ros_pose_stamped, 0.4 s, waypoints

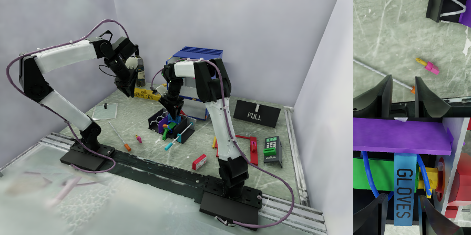R 293 23 86, 5 24 -97, 98 -18 0, 25. L 210 206 214, 49 -10 -86, -7 -99 8, 18. Camera -447 -266 627, 77 29 -58, 35 -94 0
right_pose: {position: {x: 0.2925, y: 0.0230, z: 0.0861}, orientation: {x: -0.762, y: -0.636, z: -0.097, w: 0.078}}
right_gripper: {position: 0.0247}
left_pose: {position: {x: 0.2099, y: 0.2062, z: 0.2137}, orientation: {x: 0.965, y: -0.023, z: 0.257, w: 0.045}}
left_gripper: {position: 0.0185}

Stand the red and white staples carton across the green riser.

right_pose: {position: {x: 0.1803, y: -0.0745, z: 0.1512}, orientation: {x: -0.865, y: -0.450, z: -0.203, w: 0.083}}
right_gripper: {position: 0.0236}
left_pose: {position: {x: 0.2098, y: 0.2061, z: 0.2137}, orientation: {x: 0.965, y: -0.023, z: 0.257, w: 0.046}}
left_gripper: {position: 0.0187}
